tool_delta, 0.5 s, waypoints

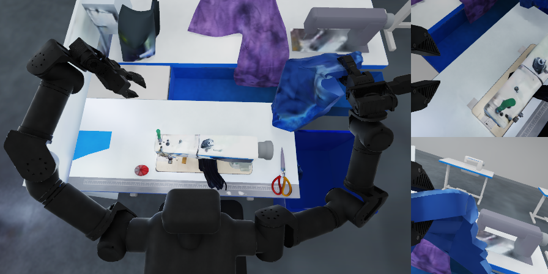R 487 714 513, 3 45 89, 28 85 -44, 38. L -265 772 449, 33 93 17, -70 36 -61, 39. Camera 1209, -1 95 31, 100 1 0

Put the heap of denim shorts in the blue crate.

R644623429486537518462 L500500500500500500501
